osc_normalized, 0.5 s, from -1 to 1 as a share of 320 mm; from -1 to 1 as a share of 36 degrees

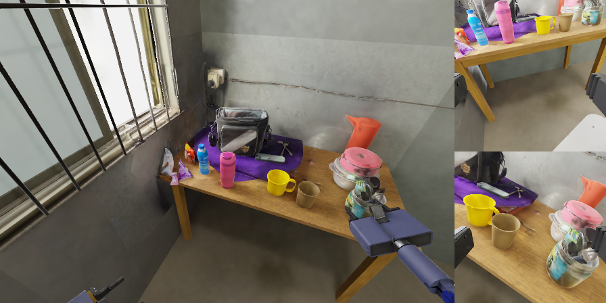R 446 -425 278, 97 1 -25, 9 -94 32, 82. L 223 250 192, 80 -55 -25, -59 -80 -9, 82. Base. Head 0 37. Camera 43 1 786, 80 1 -60, 2 -100 1

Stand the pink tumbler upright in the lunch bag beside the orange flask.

[0.000, 0.000, 0.000, -0.003, 0.000, -0.002, -1.00, -0.012, -0.039, -0.006, -0.145, 0.035, -0.013, -1.00, 0.000, 0.000, 0.000, 0.000, 0.000]
